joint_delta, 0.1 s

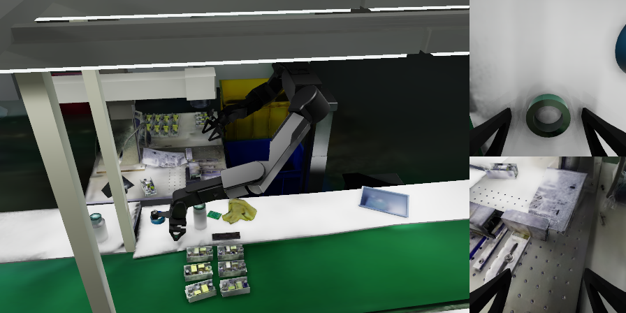R joints -10 43 41 -116 -37 -27 39, 406 -187 102, 76 28 -58, 35 -94 1, 80. L joints 52 -34 -59 43 66 6 -62, 569 384 -3, 18 0 -98, 4 -100 1, 80. Camera 455 1631 1210, -9 -82 -56, -99 10 0

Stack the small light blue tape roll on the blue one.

R500500500500500500500501 L500500500500500500500498
